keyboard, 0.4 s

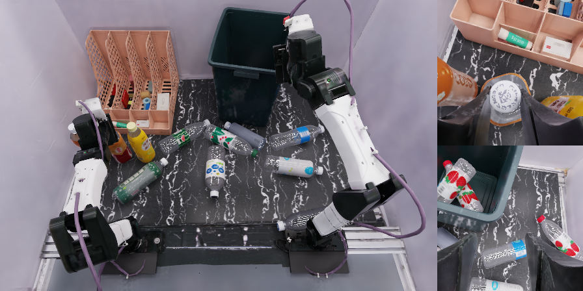R 202 547 584, 6 41 91, 98 -21 4, 51. L -406 774 519, -26 47 84, 96 2 29, 30. Camera 954, -1 86 51, 100 2 0

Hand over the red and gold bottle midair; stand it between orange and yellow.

R> d35 r9 w42 k1 l10 x1 L> a1 r2 w1 x30
